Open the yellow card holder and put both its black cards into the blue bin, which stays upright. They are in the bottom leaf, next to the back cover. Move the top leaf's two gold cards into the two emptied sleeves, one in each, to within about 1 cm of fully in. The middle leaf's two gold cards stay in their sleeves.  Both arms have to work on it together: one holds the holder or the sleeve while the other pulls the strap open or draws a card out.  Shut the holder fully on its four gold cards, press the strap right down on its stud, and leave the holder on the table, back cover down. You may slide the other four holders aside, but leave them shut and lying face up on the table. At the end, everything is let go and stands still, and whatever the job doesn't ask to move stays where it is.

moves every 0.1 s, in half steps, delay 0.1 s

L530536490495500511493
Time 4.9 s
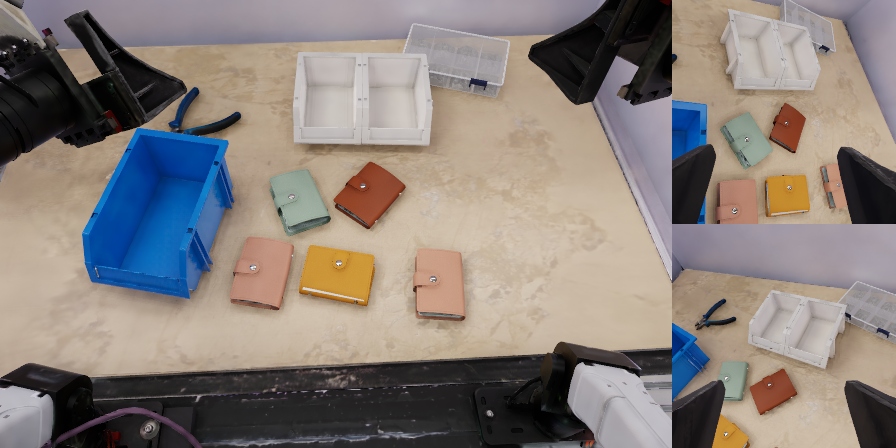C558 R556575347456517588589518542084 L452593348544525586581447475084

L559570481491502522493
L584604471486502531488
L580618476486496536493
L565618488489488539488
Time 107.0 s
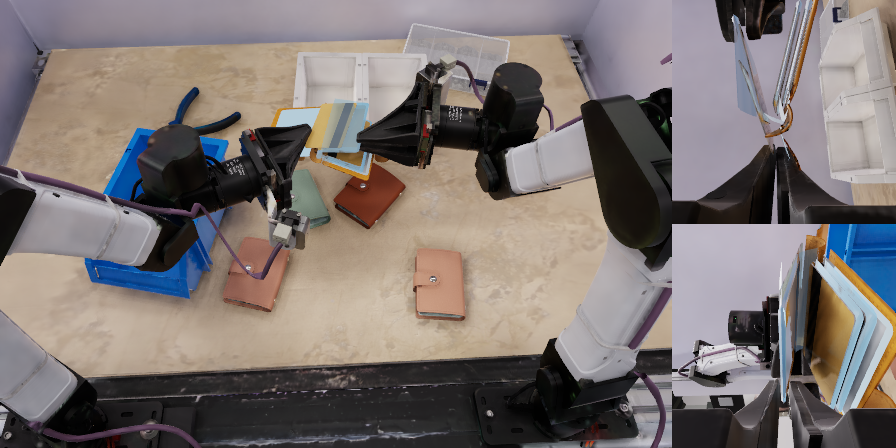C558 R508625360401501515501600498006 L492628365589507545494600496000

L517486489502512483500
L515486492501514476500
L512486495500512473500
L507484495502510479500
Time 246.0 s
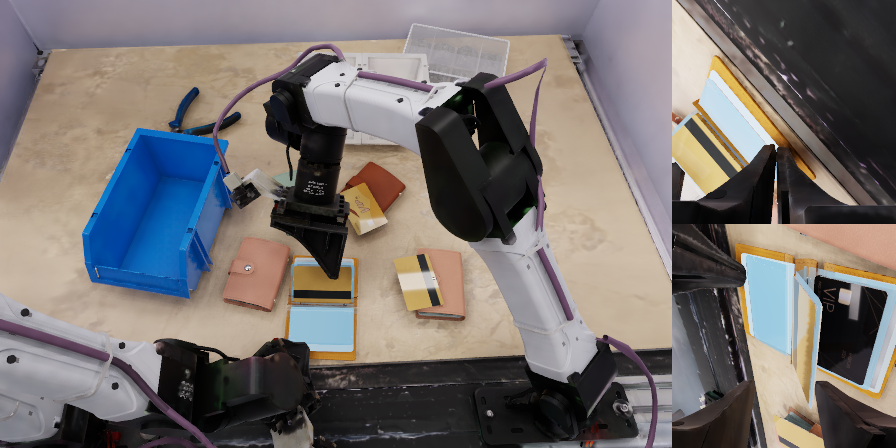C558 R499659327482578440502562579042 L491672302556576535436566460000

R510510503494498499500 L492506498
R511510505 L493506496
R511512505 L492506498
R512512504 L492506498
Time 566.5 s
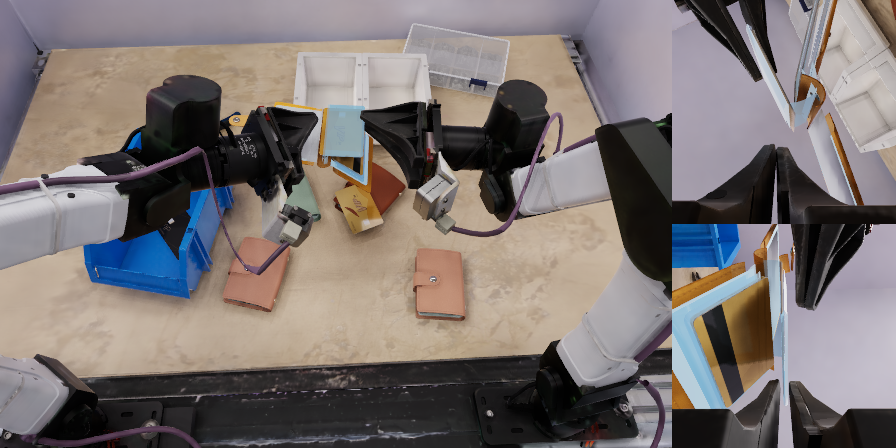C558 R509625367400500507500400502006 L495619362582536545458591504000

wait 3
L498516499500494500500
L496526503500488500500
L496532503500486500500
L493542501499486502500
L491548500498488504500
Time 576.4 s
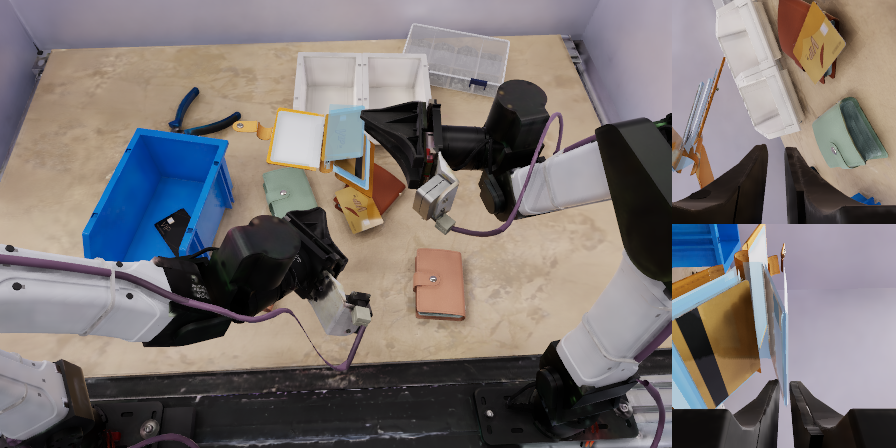C558 R509625367400500507500400502007 L496644341559546566464588470011

L543554534495458475506
L546552533495460475500
L530528524498468479500
L511504517502476483500
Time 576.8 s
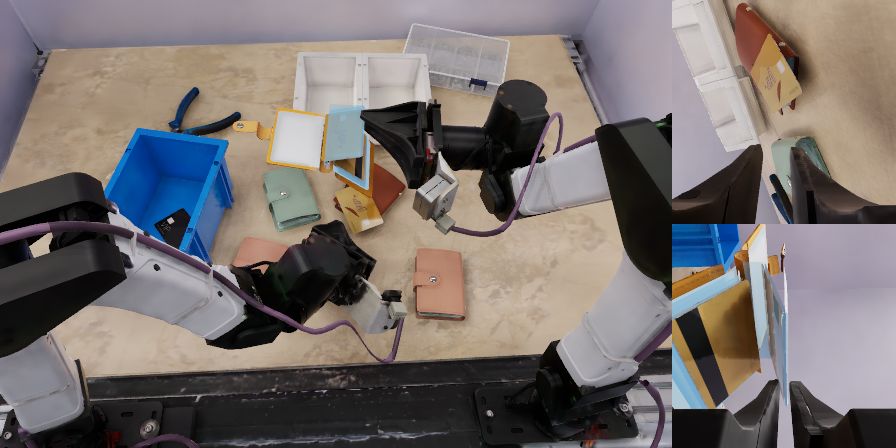C558 R509625367400500507500400502007 L503661345549549572473587458018

L499482511506484485500
L498476508505488487500
L500480504505490489500
L498484504504492493500
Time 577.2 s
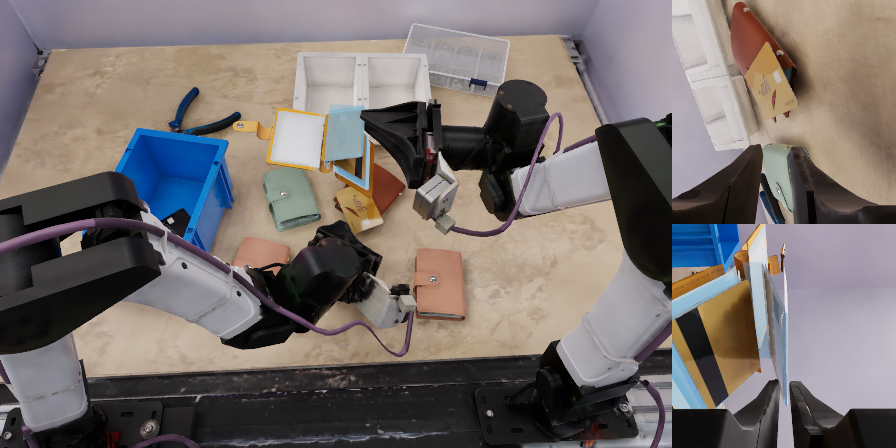C558 R509625367400500507500400502007 L504662346547548574479588457018

L498486504504492493500
L501488503502496496500
L502490501
L502492501
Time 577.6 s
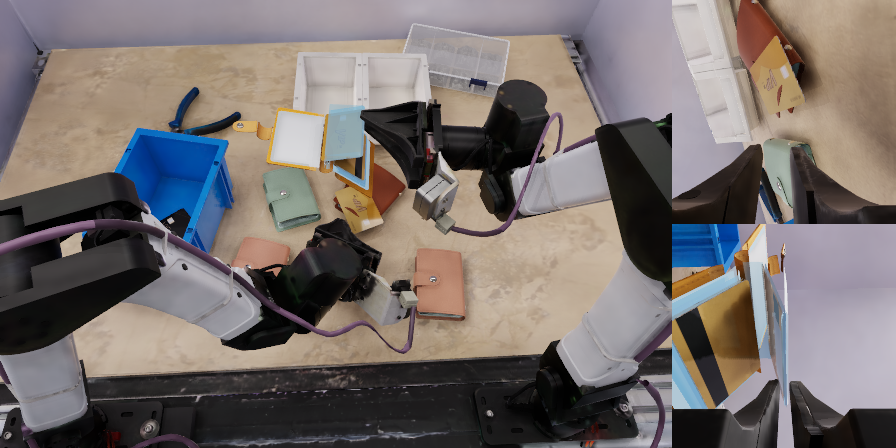C558 R509625367400500507500400502007 L504661346545546577483589458018

L503496499
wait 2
L505514512501504498500
L509530522501506498500
L510534525501508498500
L509544527500510500500
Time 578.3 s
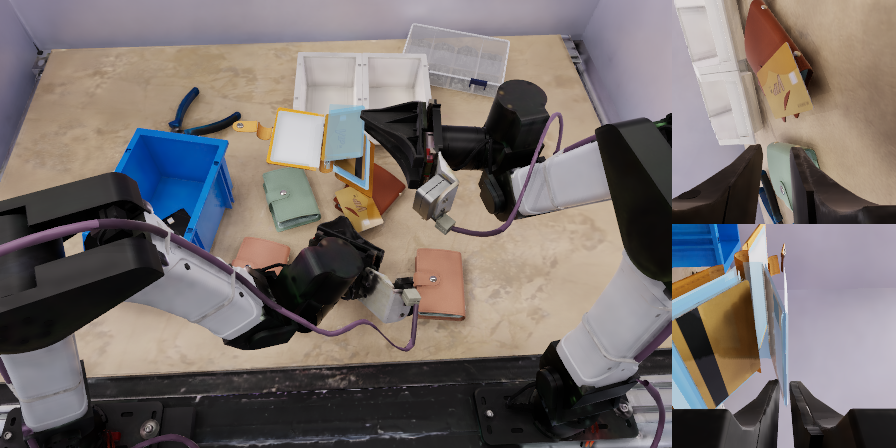C558 R509625367400500507500400502007 L505661347547544577485590458018

L509542527500510500500
L512534524500510500500
L512532520500510500500
L511524519502508501496
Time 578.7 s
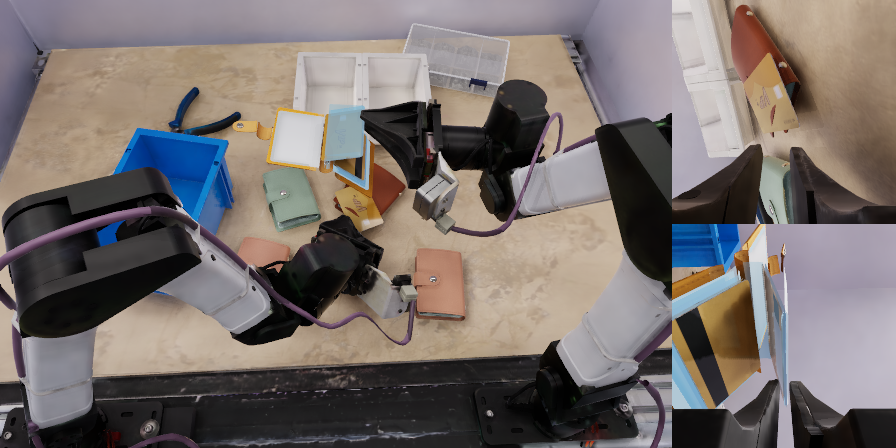C558 R509625367400500507500400502007 L506665351549543576485590458018

L511522519501506503500
L509520518501506503500
L509520518500506504500
L504524518500504504500
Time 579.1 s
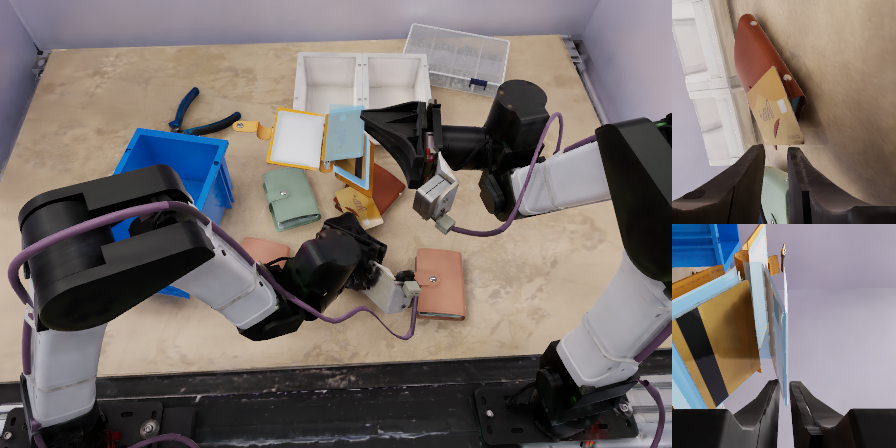C558 R509625367400500507500400502007 L508666353550542576486590460015

L503526515499504506500
L501526512497504505500
L498524508497504505500
L495524504497504505500
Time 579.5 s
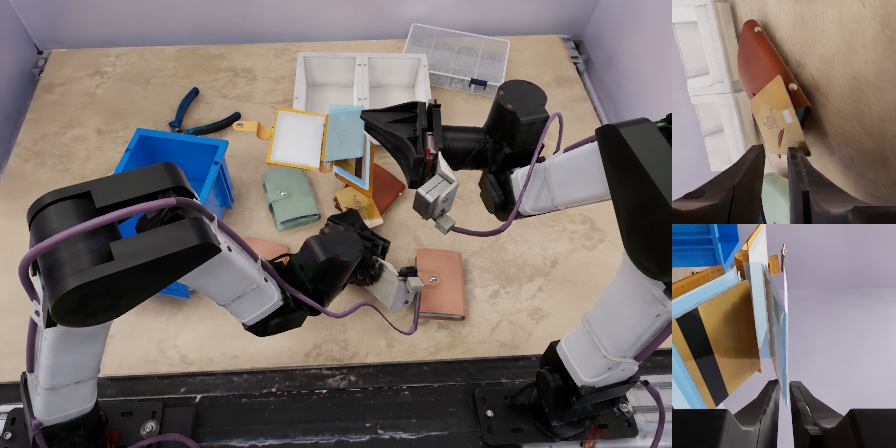C558 R509625367400500507500400502007 L509666354551541576486591460015

L495524504498504508500
L494524504498504508500
L494524504498504508500
L494522504497502505500
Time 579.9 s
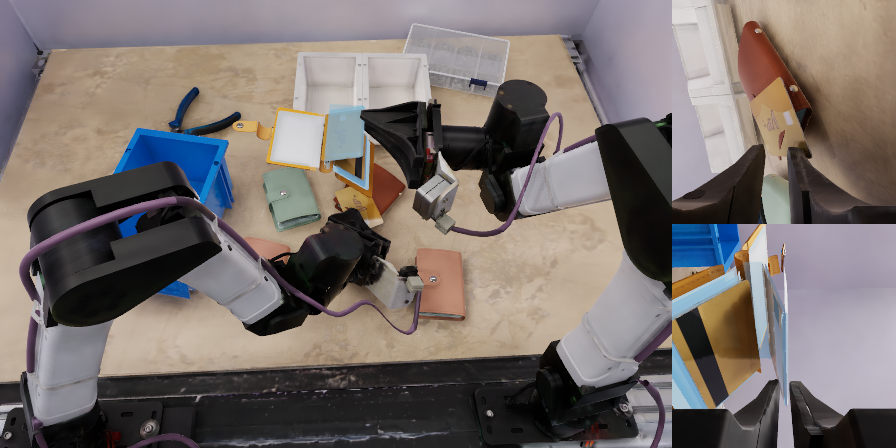C558 R509625367400500507500400502007 L509666355551542575485590460015

L496516503
L500506500
hold
hold
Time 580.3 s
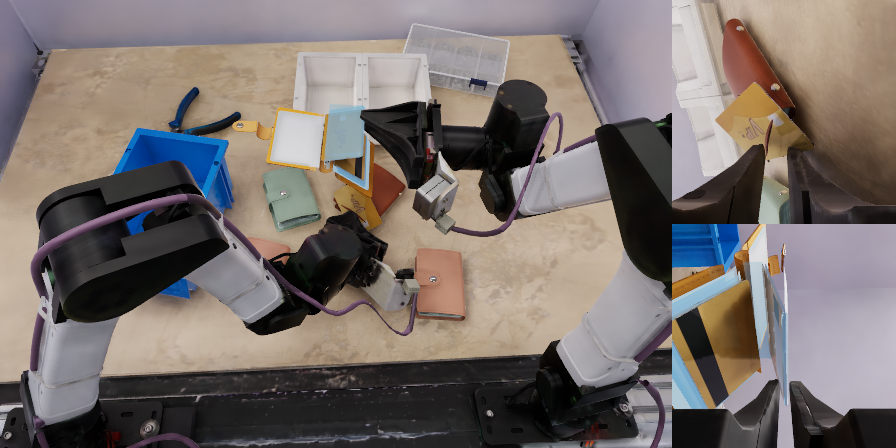C558 R509625367400500507500400502007 L508669355550544575483590459015

hold
L499500497
L498502495
L496502494
L494506490
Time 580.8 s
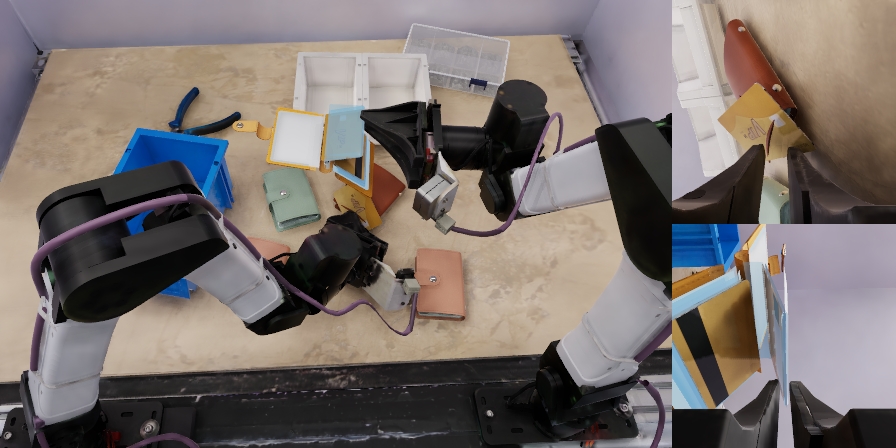C558 R509625367400500507500400502007 L508669355551543575483590459015

L490508488
L489510486
L486512484
L482514482
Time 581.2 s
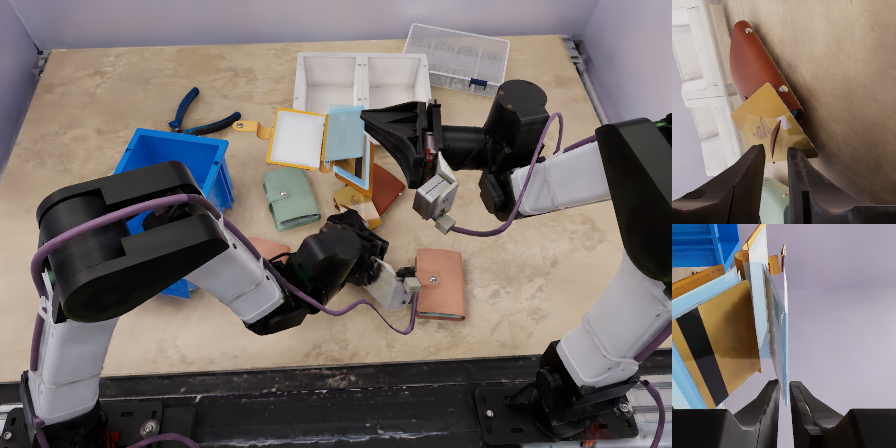C558 R509625367400500507500400502007 L509668355551542575485590460015

L484514483
L488512485
L489508486
L491508486
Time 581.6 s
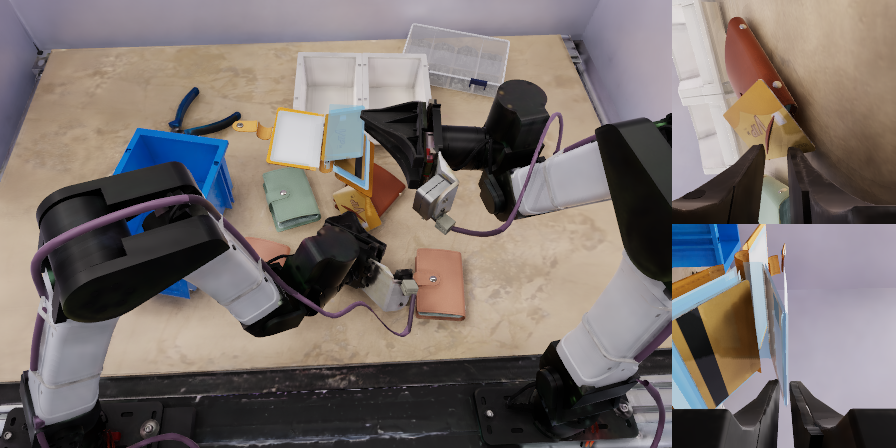C558 R509625367400500507500400502007 L508669355551542575484590460015

L491508486
L493506487
L496502491
L496500495
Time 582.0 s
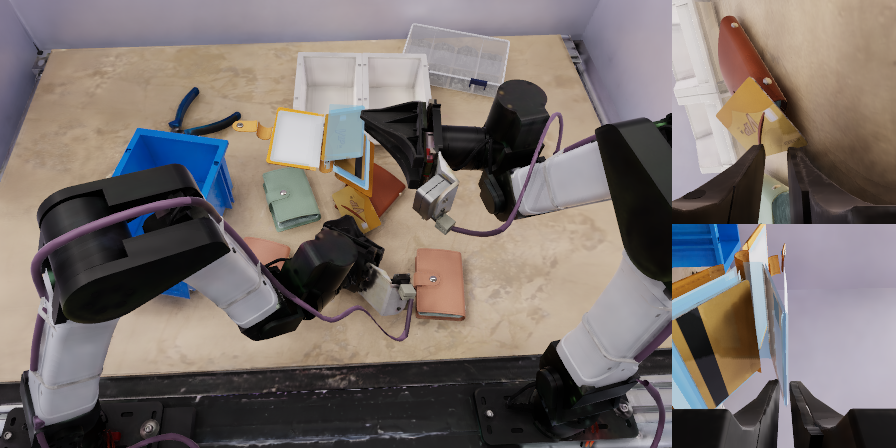C558 R509625367400500507500400502007 L507670353551543574483590459015

hold
L497496501
L499496502
L499496502
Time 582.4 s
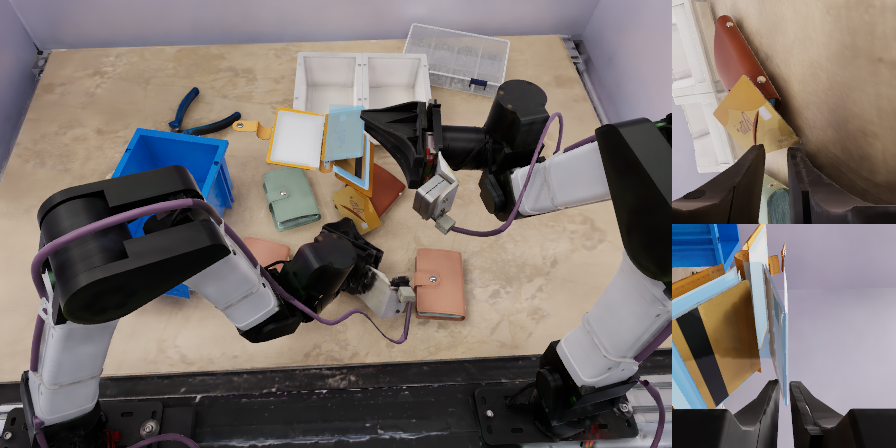C558 R509625367400500507500400502007 L507670353551544574483590459015

L499496502
L499496502
L501496503
L502496501
L502496501
L502496501
L502496501
L502496501
hold
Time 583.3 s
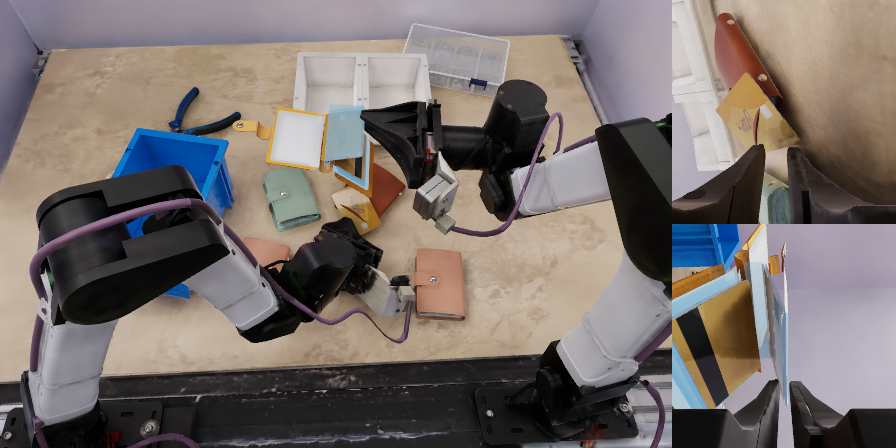C558 R509625367400500507500400502007 L507670353550544574483590459015

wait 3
L499498506
L497498510
L495498513
L497498514
L494498520
L495498522
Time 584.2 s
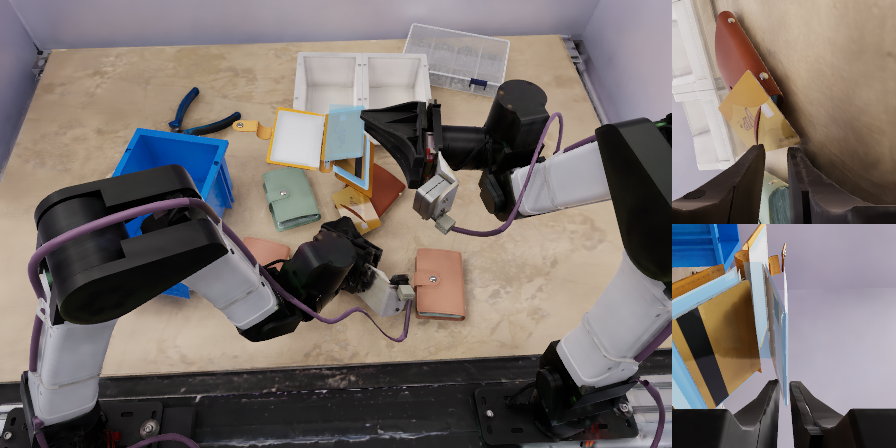C558 R509625367400500507500400502007 L506670353550544575483590459015

L498498521
L503498520
L509498518
L511496519
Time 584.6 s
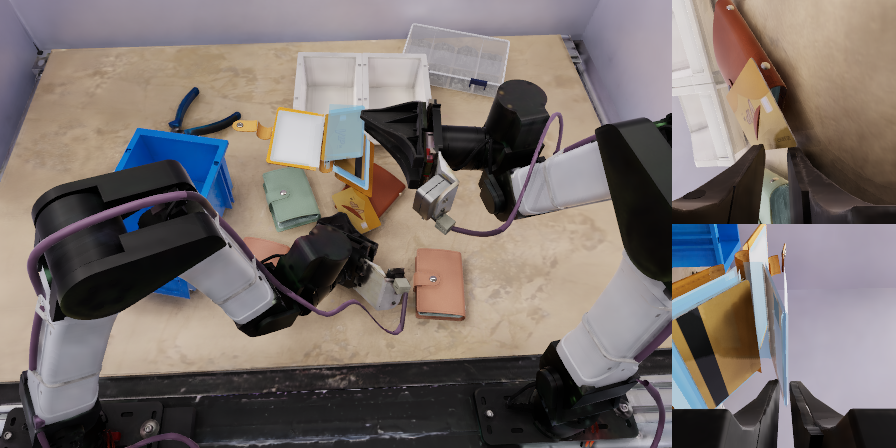C558 R509625367400500507500400502007 L505670356549544575484589458015

L510498516
L507502513
L503506511
L504506509
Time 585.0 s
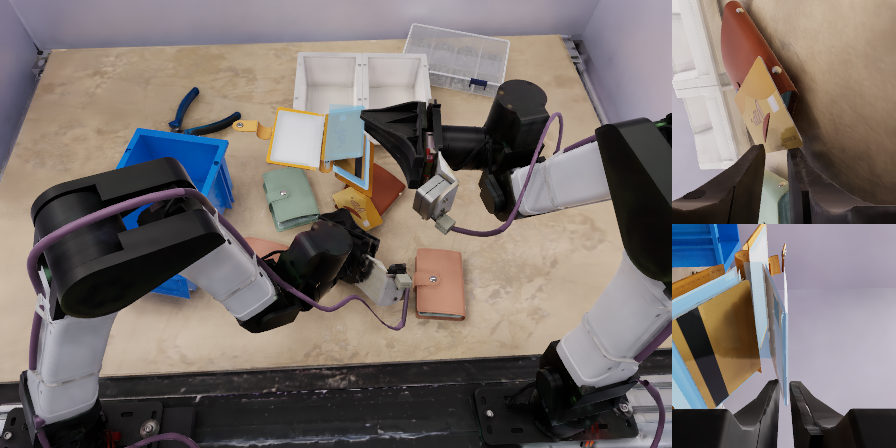C558 R509625367400500507500400502007 L505669357550543575485590459015

L504506509
L504506509
L503506508
L500510504
L500512500
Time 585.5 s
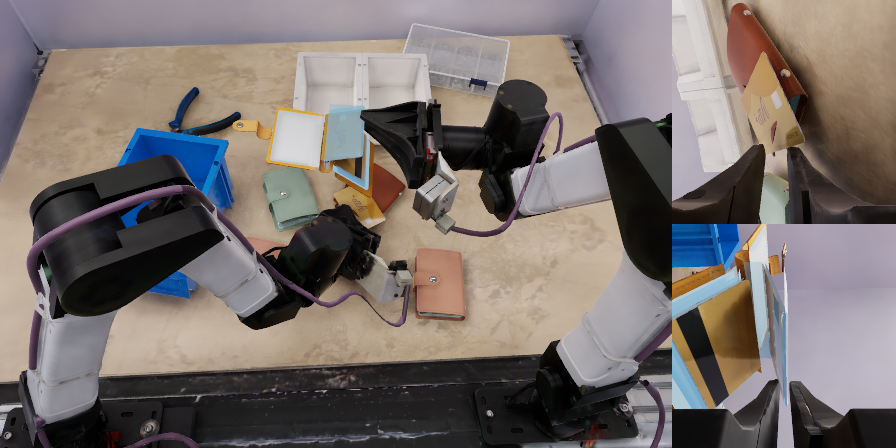C558 R509625367400500507500400502007 L506668358551542575485590459015

L499512497
L499510497
L501504498
L500502500
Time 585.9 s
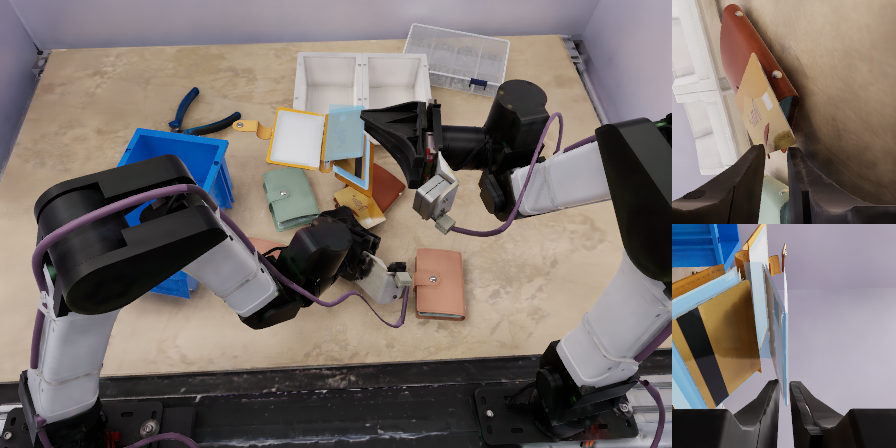C558 R509625367400500507500400502007 L506669358551543575483590459015

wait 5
L505498496
L508496493
L512496490
L513498488
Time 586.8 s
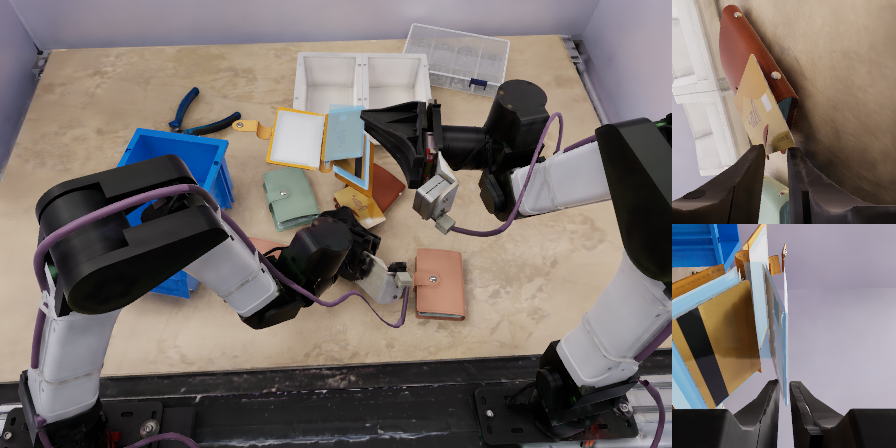C558 R509625367400500507500400502007 L506670358551543575483590459015

L514500485
L514500482
L507502486
L503504490
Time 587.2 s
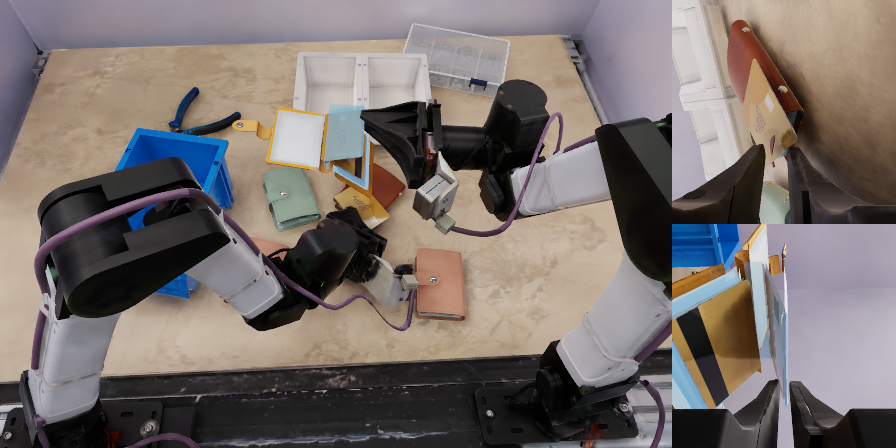C558 R509625367400500507500400502007 L509669357552543574483590460015

L496506494
L496504495
L496504495
L497504496
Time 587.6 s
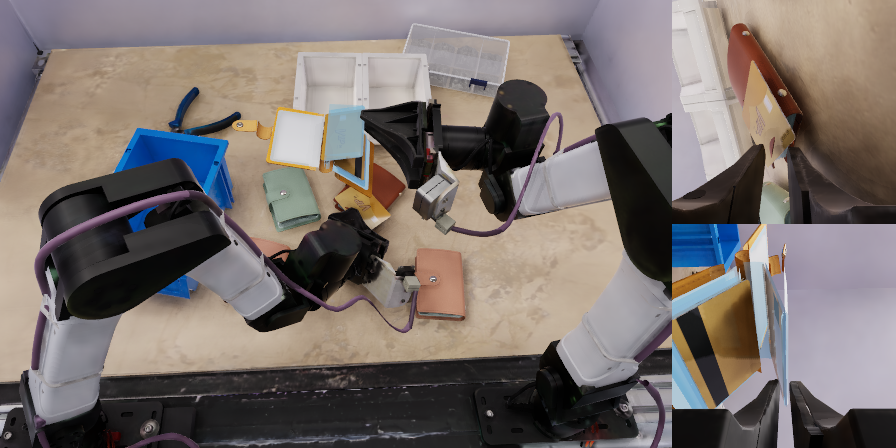C558 R509625367400500507500400502007 L509669356552543574483590460015

L498504495
L500502496
hold
hold
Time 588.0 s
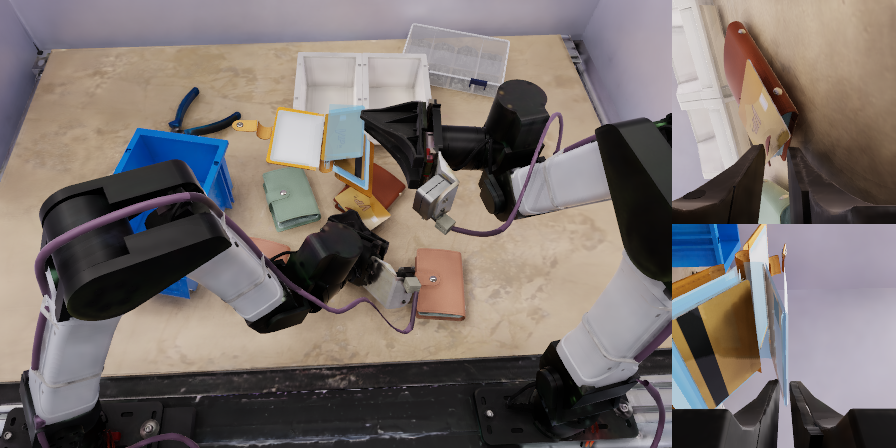C558 R509625367400500507500400502007 L509669356551543574483590459015

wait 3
L500496500
L500494500
L502492501
L502490501
L505490503
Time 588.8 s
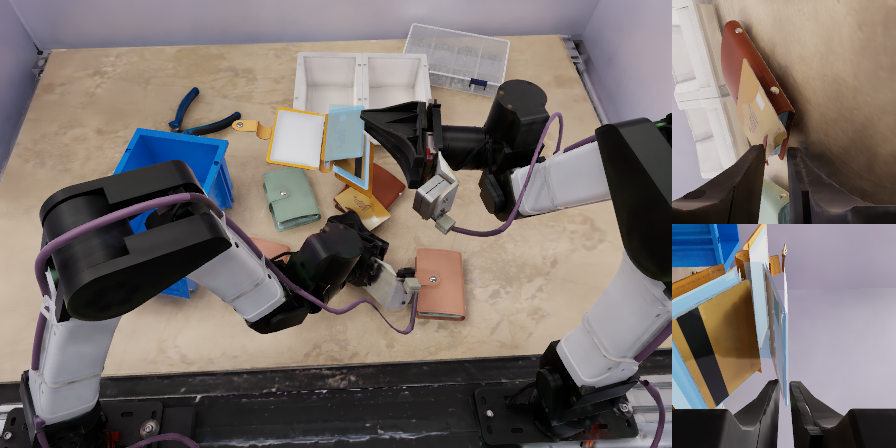C558 R509625367400500507500400502007 L509670356550544574483589459015

L507490504
L510490503
L510492503
L506494501
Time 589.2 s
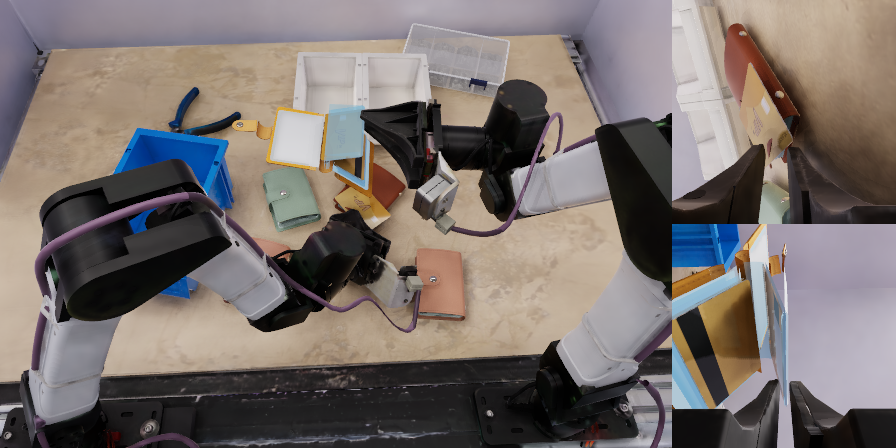C558 R509625367400500507500400502007 L510669356550544575483590459015

L504496500
hold
hold
hold
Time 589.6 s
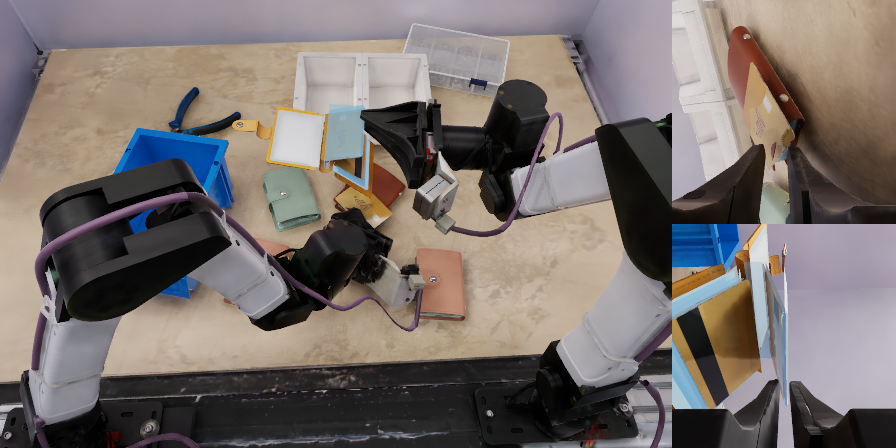C558 R509625367400500507500400502007 L510668356550544575483590459015

hold
L503498499500502500494
L502498501500502500494
L502498501500500500493
L504498502
L504496502500500500495
